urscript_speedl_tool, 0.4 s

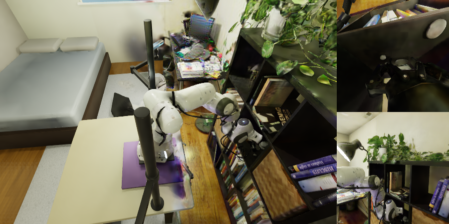R 679 1132 703, 51 86 -3, 8 -1 100, 68. Camera 1156, 0 72 69, 100 0 0

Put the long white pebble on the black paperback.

speedl(in_tool([-0.002, 0.001, 0.001, 0.00, 0.00, 0.01]), a=5)
rq_move(60)
